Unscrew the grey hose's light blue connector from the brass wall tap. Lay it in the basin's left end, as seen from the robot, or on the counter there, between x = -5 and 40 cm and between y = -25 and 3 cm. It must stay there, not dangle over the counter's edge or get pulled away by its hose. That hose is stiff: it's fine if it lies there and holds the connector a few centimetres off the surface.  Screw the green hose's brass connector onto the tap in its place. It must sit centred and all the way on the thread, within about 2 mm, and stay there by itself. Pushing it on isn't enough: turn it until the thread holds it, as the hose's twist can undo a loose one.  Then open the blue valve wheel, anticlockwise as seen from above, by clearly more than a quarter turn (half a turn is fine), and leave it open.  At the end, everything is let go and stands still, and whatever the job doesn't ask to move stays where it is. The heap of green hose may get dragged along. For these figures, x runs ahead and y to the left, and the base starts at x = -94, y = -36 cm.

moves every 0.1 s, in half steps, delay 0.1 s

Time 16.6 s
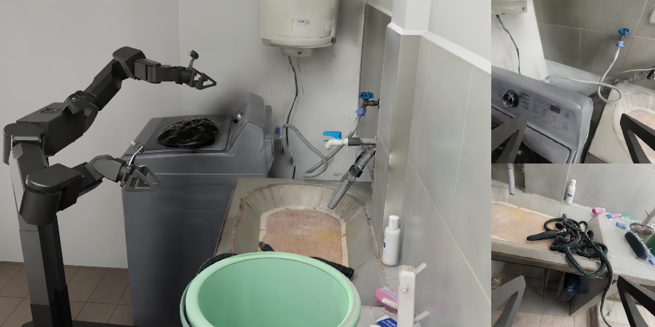C521 R436657616593534486495473404099e372632558 L467610785589526538539500408099e371587812

B520496500
B520496500
B520496501
B520496500
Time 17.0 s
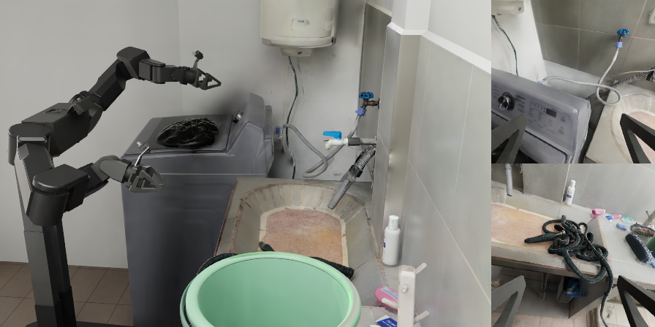C521 R441657615593534486495473404099e377632557 L471610784589526538539500408099e375587811

B521496500
B521496501
B521496501
B521496501
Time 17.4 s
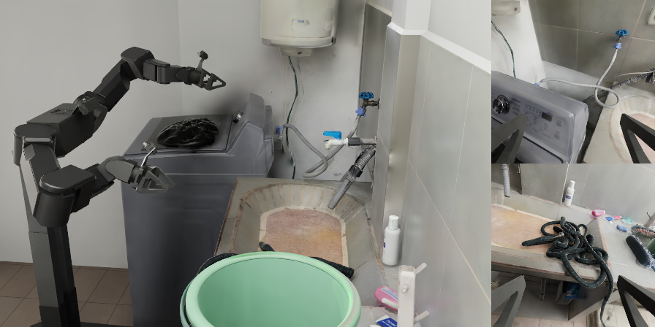C521 R445657614593534486495473404099e381632555 L476610782589526538540500408099e380587809

B520496500
B520496500
B520496501
B520496501
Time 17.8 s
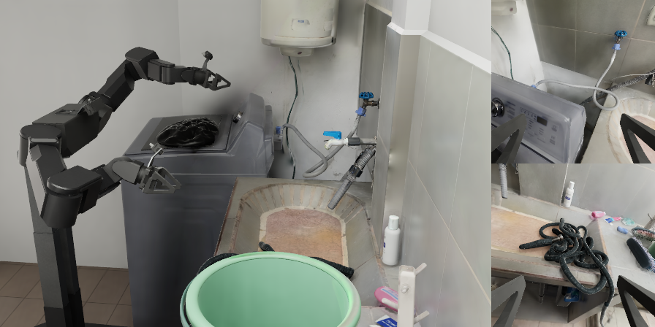C521 R450657612593534486495473404099e386632554 L480610781589526538540500408099e385587808

B520496501
B520496500
B520496500
B521496500
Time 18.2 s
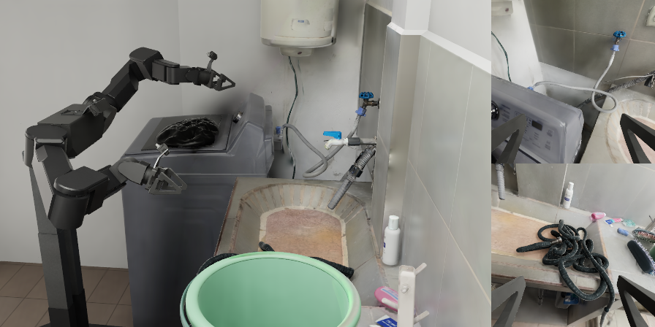C521 R456657611593534486495473404099e392632552 L486610779589526538540500408099e390587806

B521497501
B521497501
B520496501
B520496501
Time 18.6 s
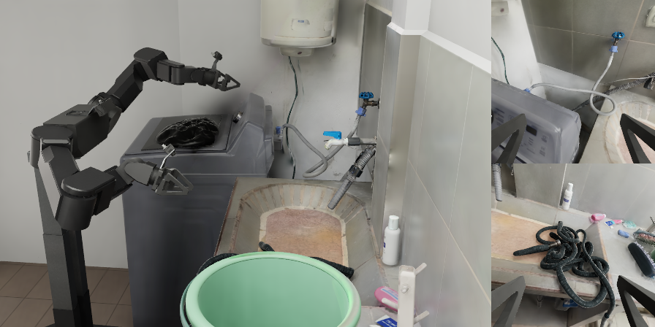C521 R460657609593534486496473404099e396632551 L490610778589526538540500408099e394587805

B520496500
B520496500
B520496501
B520496500
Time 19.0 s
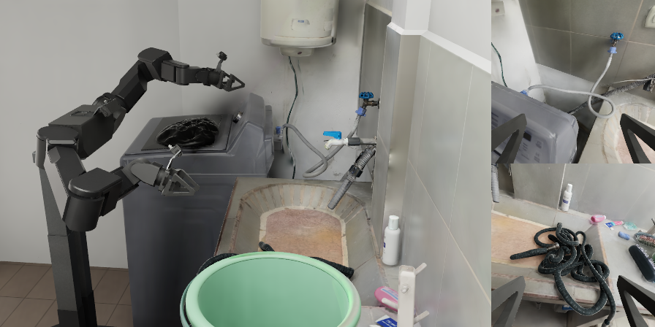C521 R465657608593534486496473404099e401632550 L495610777589526538540500408099e399587803

B520496500
B521496501
B521496501
B521496501
